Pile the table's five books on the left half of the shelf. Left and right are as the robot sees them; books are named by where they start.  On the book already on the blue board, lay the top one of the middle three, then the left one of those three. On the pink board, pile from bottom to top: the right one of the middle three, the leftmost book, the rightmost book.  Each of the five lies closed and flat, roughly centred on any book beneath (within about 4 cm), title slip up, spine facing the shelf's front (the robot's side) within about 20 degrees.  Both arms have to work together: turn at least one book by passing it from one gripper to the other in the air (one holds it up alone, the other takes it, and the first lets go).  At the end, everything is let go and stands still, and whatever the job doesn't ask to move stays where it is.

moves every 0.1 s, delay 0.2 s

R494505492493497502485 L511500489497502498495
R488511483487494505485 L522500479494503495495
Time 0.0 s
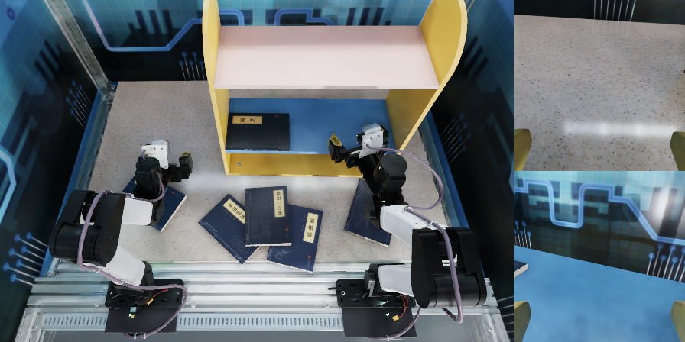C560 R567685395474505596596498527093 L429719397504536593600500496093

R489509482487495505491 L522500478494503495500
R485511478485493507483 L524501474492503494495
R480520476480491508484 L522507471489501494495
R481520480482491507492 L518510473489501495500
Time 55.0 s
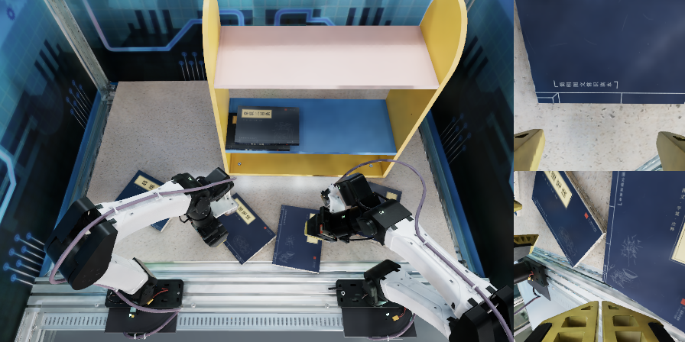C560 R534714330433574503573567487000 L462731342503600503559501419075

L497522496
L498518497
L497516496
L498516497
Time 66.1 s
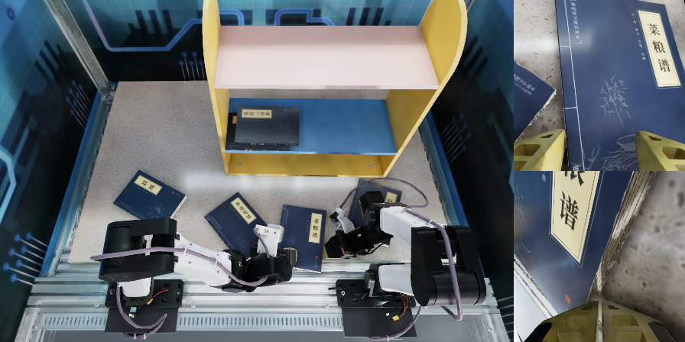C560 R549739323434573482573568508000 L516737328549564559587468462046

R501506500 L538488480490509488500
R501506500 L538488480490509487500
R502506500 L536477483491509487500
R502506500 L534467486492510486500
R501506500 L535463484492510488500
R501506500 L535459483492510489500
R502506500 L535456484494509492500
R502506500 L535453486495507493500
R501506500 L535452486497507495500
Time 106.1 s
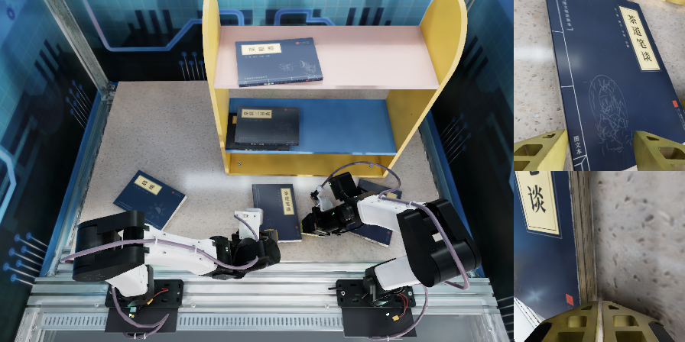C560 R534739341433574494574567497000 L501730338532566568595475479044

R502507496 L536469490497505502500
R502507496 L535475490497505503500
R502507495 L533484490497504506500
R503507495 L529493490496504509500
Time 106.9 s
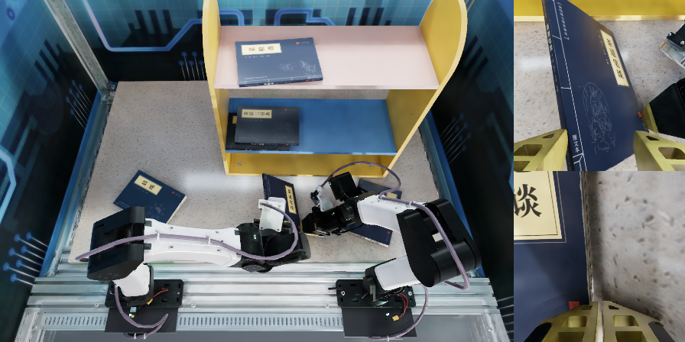C560 R534739341433574494574567497000 L510714338520568570597494479044

R502507495 L522509492495502514500
R503507495 L519512491495501514500
R503507495 L513515491495501514500
R503507495 L506518491495501512500
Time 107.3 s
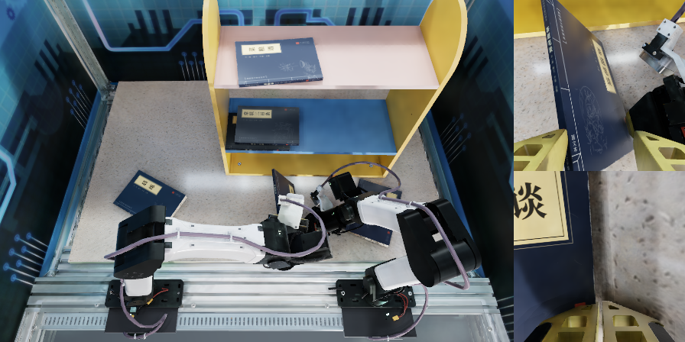C560 R534739341433574494574567497000 L518709339514568572598503478044

R503507495 L503519491495501511500
R503507495 L504518492495501511500
R503507495 L507517493496501511500
R503507495 L507516493497500511500
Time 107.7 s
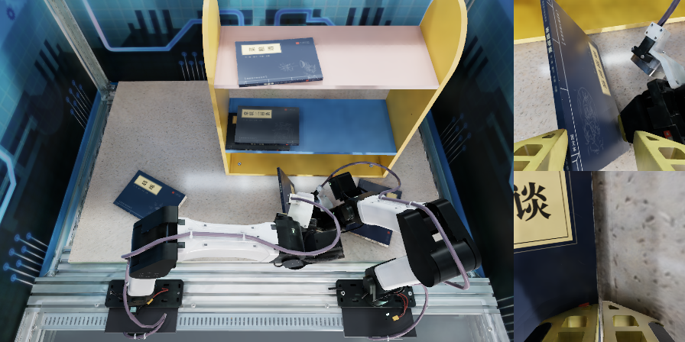C560 R534739341433574494574567497000 L521708339510569572597509478044

R503507495 L505517493497500511500
R503507495 L501517493496500510500
R503507495 L498518493496500509500
R503507495 L497519493496500508500
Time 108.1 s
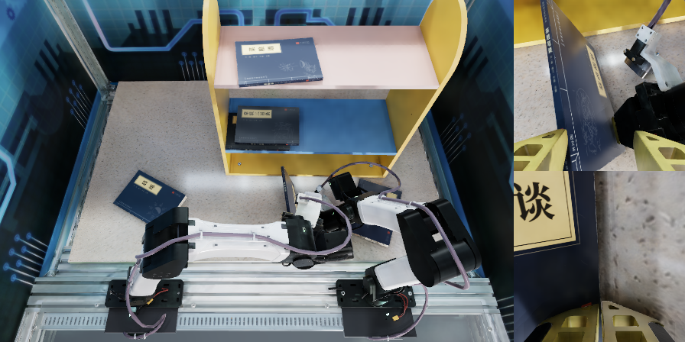C560 R534739341433574494574567497000 L524707339507569572597512478044

R503507495 L497518493496501507500
R503507495 L498518493496501507500
R503507495 L498518493496501507500
R503507495 L498518493496501507500
R503507495 L498517494496501505500
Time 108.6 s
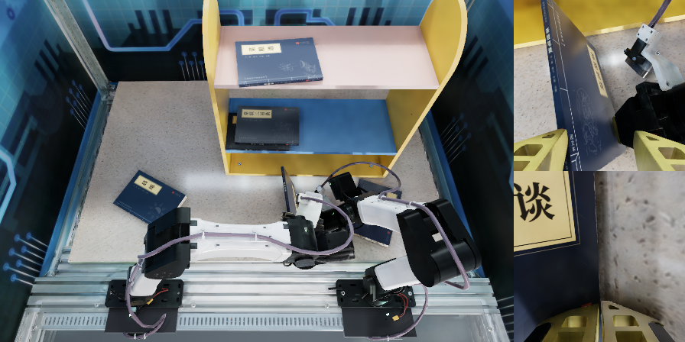C560 R534739341433574494574567497000 L524707339506569572597514479044

R503507495 L499516494495500504500
R503507495 L499516494495500504500
R503507495 L499516494495500504500
R504499508501502497500 L500516494495500503500
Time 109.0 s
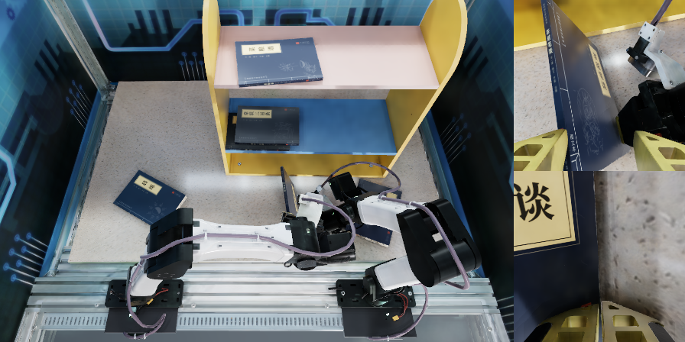C560 R534739341433574494574567497000 L523707339504568573596517479044

R506490520504504495500 L500516494495500502500
R507482531506505494500 L501515494495500502500
R507472538508506492500 L501515494495500502500
R508467536508507492500 L501515494495500502500
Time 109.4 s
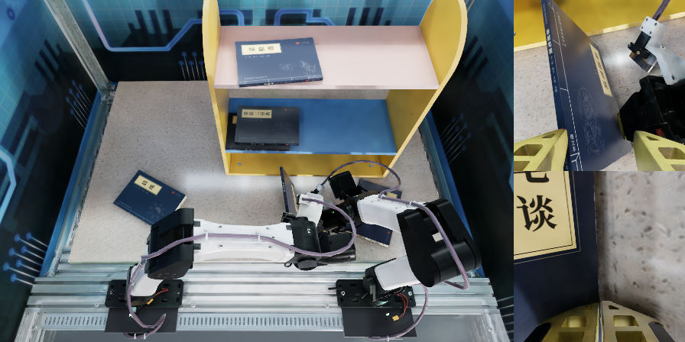C560 R534738343434575496575566499000 L523707339504568573596518479044

R511471528506507492500 L501515494495500502500
R509467522505507491514 L501515494495500502500
R507463519504507490510 L501515494495500502500
R505463516504507491507 L502515494495500502500
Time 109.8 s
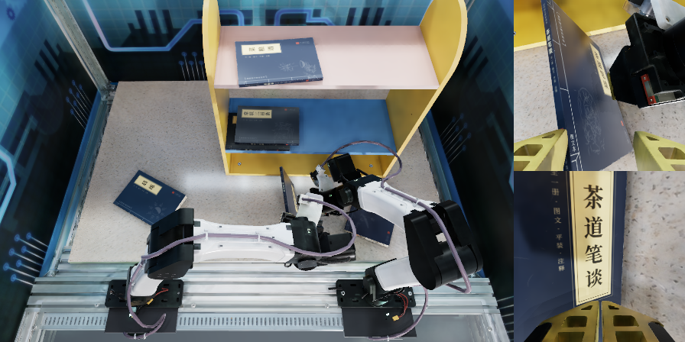C560 R534729355439579506579561502002 L523707339503568573596518479044

R502459510503505492518 L502515494496501502500
R501458503501504491519 L502515494496501502500
R501466500500503492511 L502515494495500501500
R498465497500503493521 L502515494495501501500
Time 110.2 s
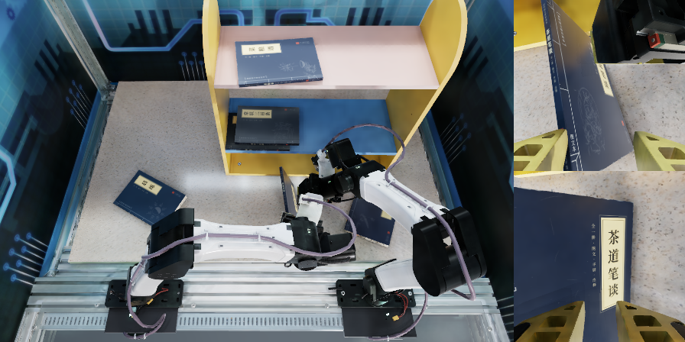C560 R534719361446583513584554501024 L523707339503568573596518479044

R495466494499503494520 L502515494495501501500
R484476493499503495525 L502515494495501501500
R476489495499503497515 L502515494495500501500
R477511495498504498512 L502515495496500501500
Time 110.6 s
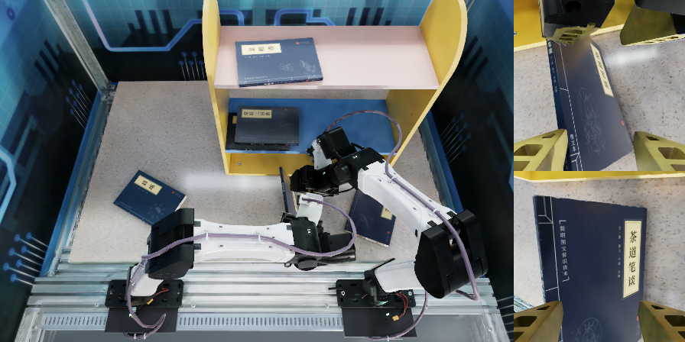C560 R531709361451586514587549502053 L523707339503568573596518479044

R480524500498504498500 L502515494496501501500
R486529506501505499500 L502515494495501501500
R490532508502504500500 L502515494495501501500
R496521510503504501500 L502515494495501501500
